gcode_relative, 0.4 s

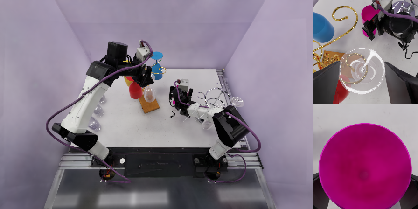R 418 -149 115, 90 -18 -39, -19 -98 2, 90. L 337 53 378, 44 -75 -49, -86 -52 3, 70. Camera -110 11 858, 51 0 -86, 0 -100 0

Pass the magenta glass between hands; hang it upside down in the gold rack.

T1 G91 G1 X0.0 Y0.0 Z0.0 A0.0 B0.0 C0.0 S66.3
T2 G91 G1 X-0.5 Y3.5 Z0.3 A-0.6 B0.0 C-0.8 S58.0
